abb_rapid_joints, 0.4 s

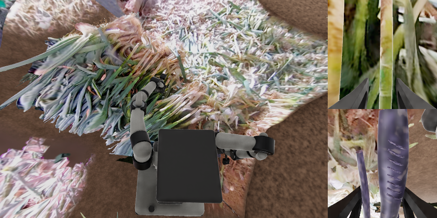R joints -3 131 -70 -140 -117 19 -7, 172 -351 299, 46 8 -88, -18 98 0, 47. L joints -73 8 -77 -42 91 46 4, 594 90 375, 37 -13 -92, -37 -93 -2, 33. Camera -199 39 1558, 46 1 -89, 3 -100 0
T_ROB_R: MoveAbsJ [-2.8,130.6,-69.8,-140.2,-117.0,19.2,-7.2], vmax, fine, tool0;
T_ROB_R: g_MoveTo 46.7;
T_ROB_L: MoveAbsJ [-73.5,8.0,-77.4,-41.7,90.5,46.2,3.6], vmax, fine, tool0;
T_ROB_L: g_MoveTo 33.2;

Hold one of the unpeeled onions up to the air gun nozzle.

T_ROB_R: g_MoveTo 2.2;
T_ROB_L: MoveAbsJ [-72.3,4.1,-78.4,-35.9,88.3,44.8,-0.1], vmax, fine, tool0;
T_ROB_L: g_MoveTo 33.8;
